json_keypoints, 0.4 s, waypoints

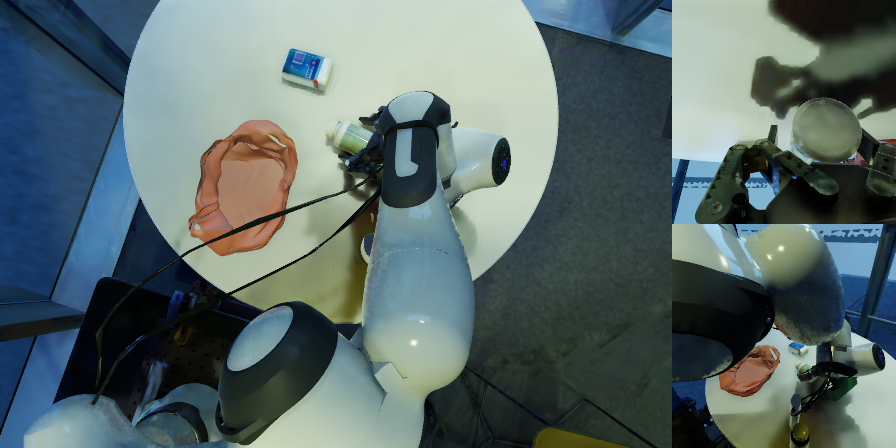R 613 -125 20, 12 70 -70, -98 18 1, 85. Camera 315 -186 921, 14 4 -99, 30 -95 0
{"arm": {"points": [598.4, -209.0, 104.4, 664.8, -134.6, 19.6, 561.9, -115.5, 20.4]}}

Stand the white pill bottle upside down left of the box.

{"arm": {"points": [602.1, -201.7, 106.2, 662.1, -122.5, 21.1, 558.4, -111.8, 21.8]}}
